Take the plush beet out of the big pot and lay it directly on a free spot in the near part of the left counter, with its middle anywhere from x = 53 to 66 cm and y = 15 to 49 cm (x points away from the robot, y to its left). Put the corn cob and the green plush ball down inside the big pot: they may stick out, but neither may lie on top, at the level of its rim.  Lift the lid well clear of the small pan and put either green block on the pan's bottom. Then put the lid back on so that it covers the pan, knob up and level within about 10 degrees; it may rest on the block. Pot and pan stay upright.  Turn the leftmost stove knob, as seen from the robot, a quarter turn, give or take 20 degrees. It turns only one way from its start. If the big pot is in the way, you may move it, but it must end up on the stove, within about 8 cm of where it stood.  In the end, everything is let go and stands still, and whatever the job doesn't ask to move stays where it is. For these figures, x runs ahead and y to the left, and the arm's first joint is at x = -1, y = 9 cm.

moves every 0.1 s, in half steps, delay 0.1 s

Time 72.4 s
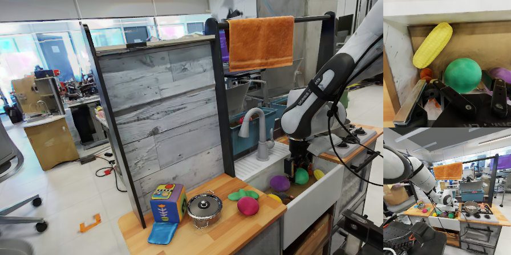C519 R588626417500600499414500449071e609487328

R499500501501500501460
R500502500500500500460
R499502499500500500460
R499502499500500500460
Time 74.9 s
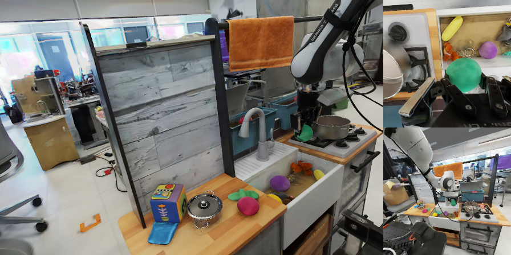C519 R596582428495599511413501450056e617451327

R632446602525498518490
R633484614525498518490
R613504616523498517490
R595514619523498514490
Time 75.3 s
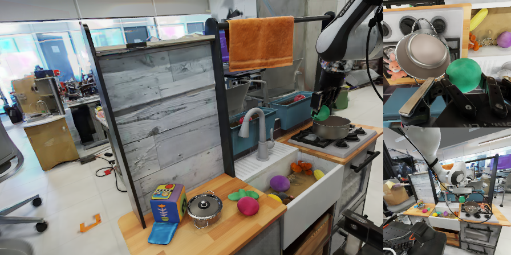C519 R617571440487597522413500450056e631447326

R566518605519498512490
R548516592517498509490
R523512568511498506490
R510508550507498505490
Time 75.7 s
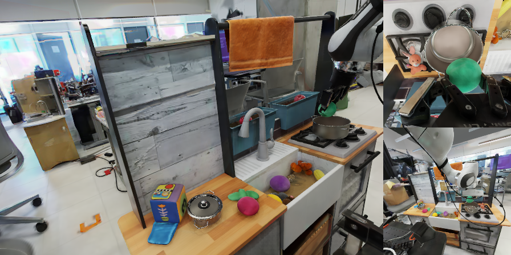C519 R629572450483594530414500450056e639456328

R502504536504500504490
R500502527
R502500523
R505500520
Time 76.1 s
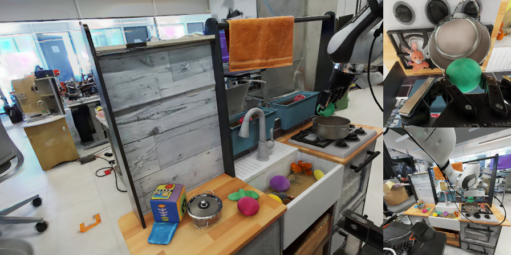C519 R629573453482593532414500450056e639460328

R506498522
R507494520
R506490519
R504488513
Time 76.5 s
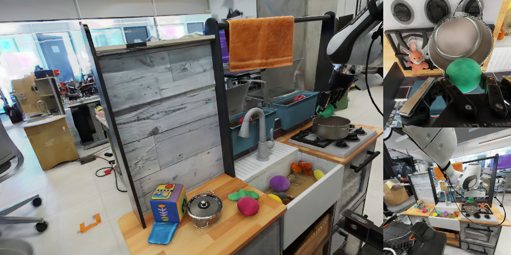C519 R629574454481593531414499449056e639463329

R501490507
R501494501
hold
R499502496
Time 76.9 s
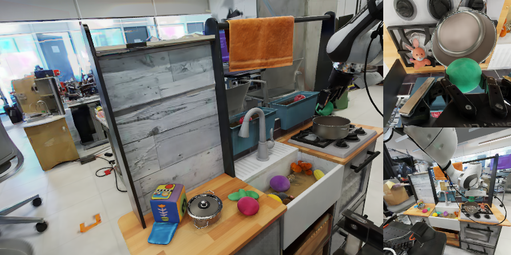C519 R630573456481593532414500450056e639463329

R499502496
R499502496
R499502496
R499500496
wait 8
R501496499
R499514499
R496532496
R496554496
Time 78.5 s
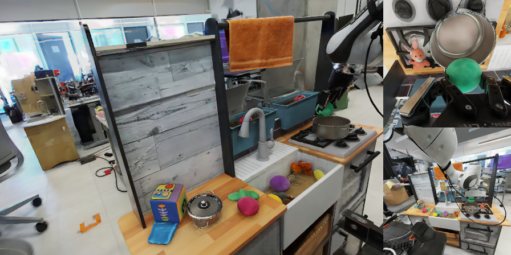C519 R629574455481593532414499449055e639464329

R497572500
R500574506
R501570513
R505560520
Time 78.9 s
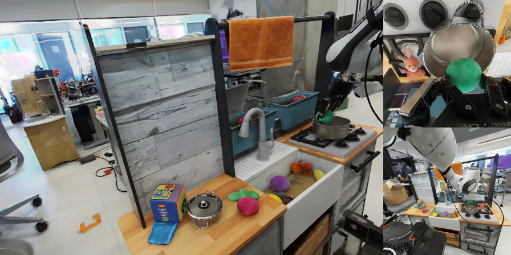C519 R628582452480593530414498449055e639467329

R506550524506500497490
R506536527506500497490
R507524526506500497490
R506514524506500497490
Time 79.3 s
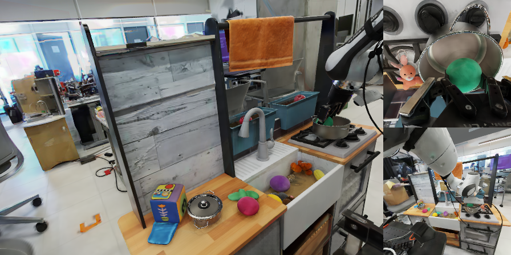C519 R628588452480593530414498449055e638472330

R506510522
R505508520
R506510519
R505508517
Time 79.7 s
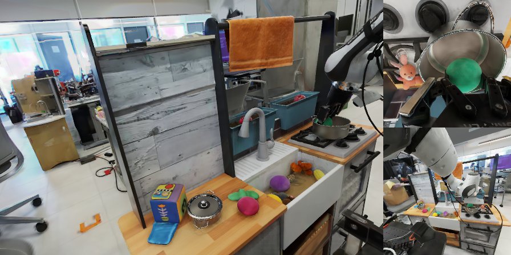C519 R628589453480593530414498449055e638474330

R508504517
R508498515
R507494510
R504494504
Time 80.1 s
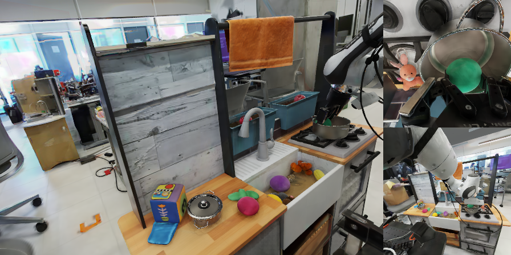C519 R628590455481593532414500449055e637477330

R503494500
R502498496
R500500494
R500500494
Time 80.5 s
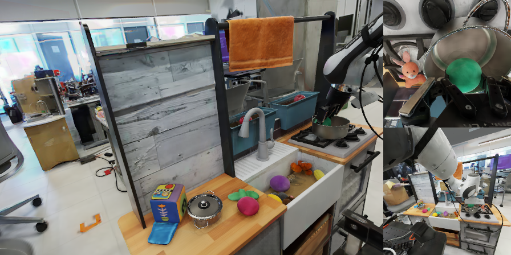C519 R629590456481593533414500449055e637478330

R500500494
R500500494
R500500494
R500500494
R500500494
R500500494
R500500494
R499498496
R499498496
R500496497
R500496497
R500496497
R500496497499502501514
R501496499499502501510
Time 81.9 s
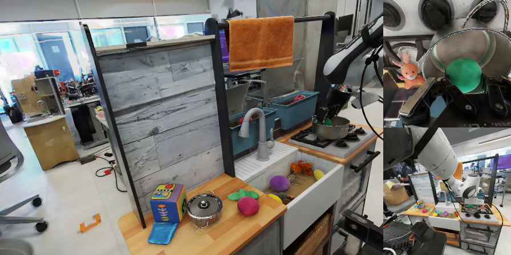C519 R629590455481593532414500449055e637477330

R501498499500502500510
R501500499500502500505
hold
hold
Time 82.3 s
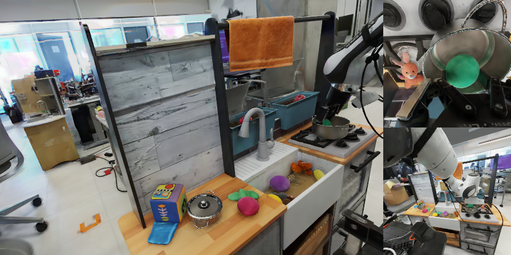C519 R629590455481593532414500448065e637477330

hold
hold
hold
hold
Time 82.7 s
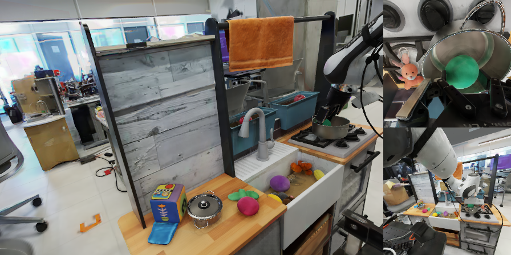C519 R629590455481593532414500449065e637476330

hold
hold
hold
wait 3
R500478500
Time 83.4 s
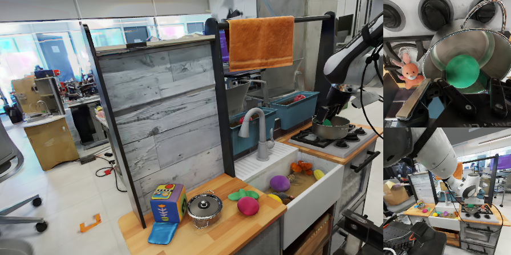C519 R629590455481593532414500449065e637476330

R500456500
R496422496499502499500
R491396487496506496500
R472410460491514490500
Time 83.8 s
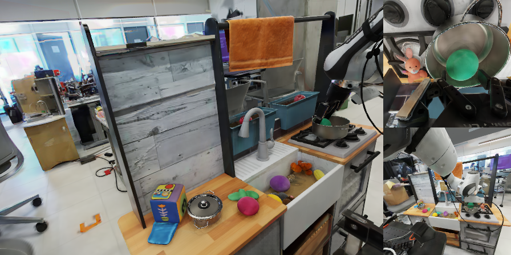C519 R629584456482593533413501450065e637472330

R452436432487520482500
R418468394482530474500
R393488367479538468500
R375496346479544462500
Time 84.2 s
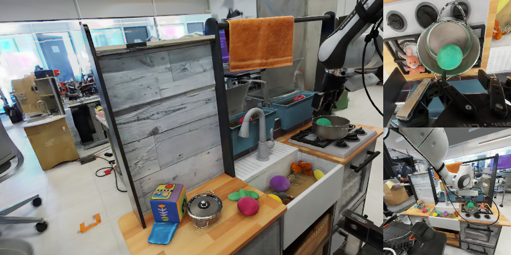C519 R622575449493595529408505460065e629456328

R369496338479548459500
R377518347479550459500
R391544356478550458500
R421570391481544464500
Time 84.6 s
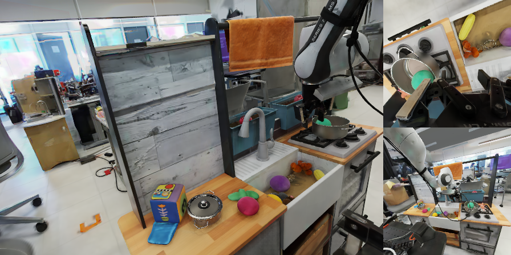C519 R603577426517597516404520482065e603446323

R444588426483536467500
R466588463488526475500
R476582492493518480500
R480558510495508486500
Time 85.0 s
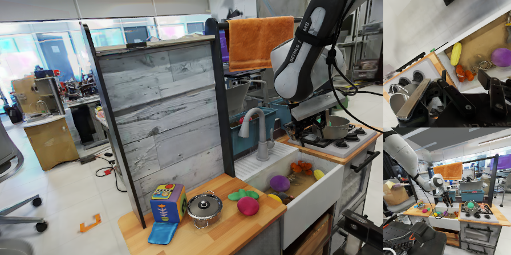C519 R595587411533594503406533499065e589450318

R479536519498502491500
R476520519497498494500
R474510516
R473510511
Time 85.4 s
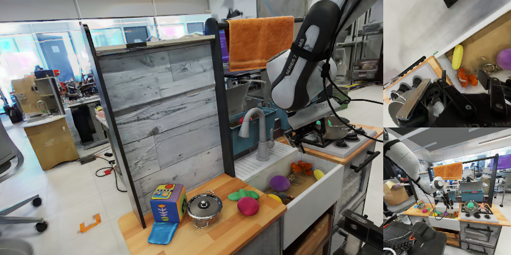C519 R596591411536593501407536503065e588456320

R473510511
R473512511
R475508514
R481500515
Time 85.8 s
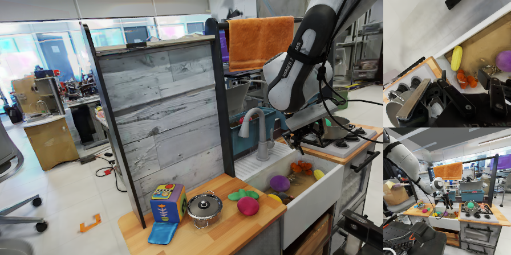C519 R595593411538592499408538501065e587458320

R489496512
R497492508
R501494504
R504496499
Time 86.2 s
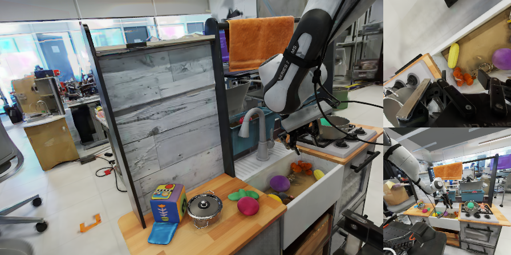C519 R592593413538592500408538500065e586460320

R506498497
R504498496
R502498496
R500498494
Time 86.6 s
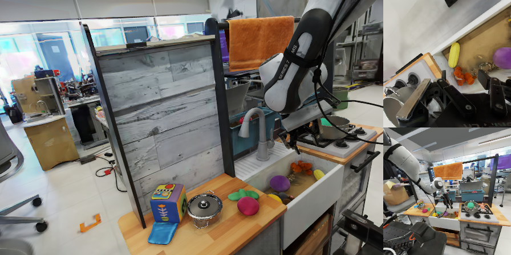C519 R593593413538592500408538501065e586460320

R499498496
R497498494
R497498494
R497498494
R497498494
R499498496
R497498497
R497498497
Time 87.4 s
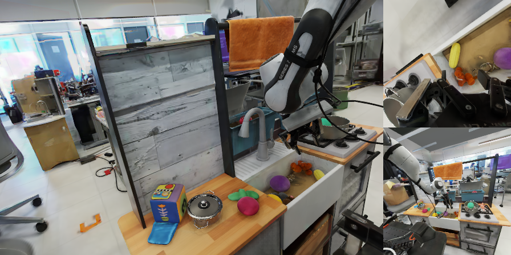C519 R593593413538592500408538501065e587460320

R496498498
hold
hold
hold
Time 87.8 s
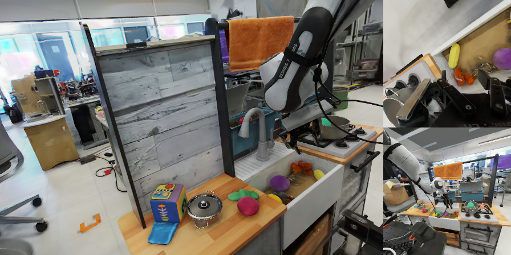C519 R593593413538593500407538501065e587459320

hold
hold
R508522500500498500481
R517542501500496500481
R530574503500496500484
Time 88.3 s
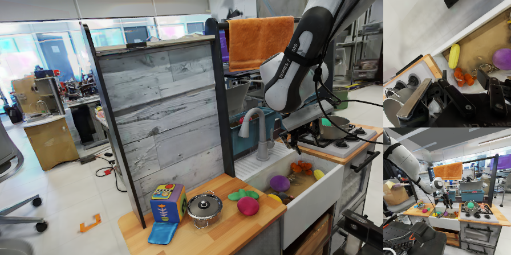C519 R593593412538593500407538501058e587460320

R541602506499494501493
R546618509500494500500
R546624518500494500500
R537612523501494499500
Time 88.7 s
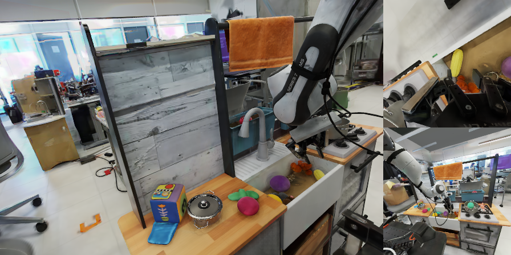C519 R599604410537593499407537501046e589465322

R527598527501494499500
R518584526501494499500
R514574528503494500500
R513566526503494500500
